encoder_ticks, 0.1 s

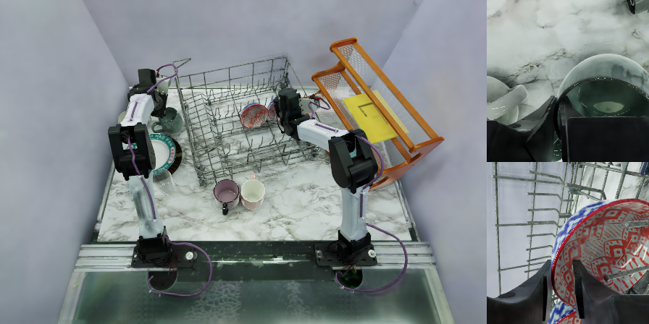R joints 24 121 84 11 30 80, 571 -116 140, 91 -15 -39, -42 -32 -85, 21. L joints 7 132 113 -36 1 16, 555 377 78, 57 6 -82, -12 -98 -16, 7. Camera -166 47 948, 49 -1 -87, -1 -100 1
2317,3425,3003,2177,2392,2964,21,2124,3550,3332,1642,2055,2226,7

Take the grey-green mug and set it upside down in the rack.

2331,3309,2945,2106,2400,2964,24,2149,3547,3482,1476,2108,2235,0
